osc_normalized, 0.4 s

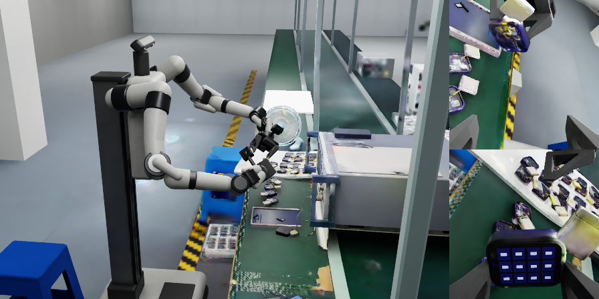R 464 -74 122, 12 93 -36, 79 13 60, 48. L 452 63 144, -18 -94 -31, -83 -2 56, 61. Camera 480 -1756 828, -9 93 -34, 100 10 0

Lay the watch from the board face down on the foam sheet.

[-0.022, 0.185, 0.060, 0.402, -0.130, 0.119, 0.18, -0.008, -0.061, 0.021, -0.343, 0.202, 0.193, -0.38]
